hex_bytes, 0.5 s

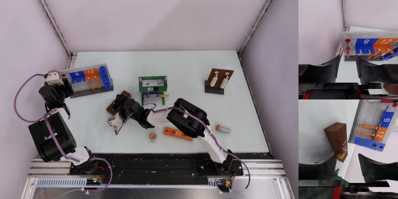R -171 903 523, -73 43 53, -35 -90 25, 75. L -458 804 566, -21 23 95, 98 0 21, 53. Camera 960, -1 86 51, 100 1 0

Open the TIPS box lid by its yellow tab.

7F78B47C68008008001B17FB8008018008008005FC
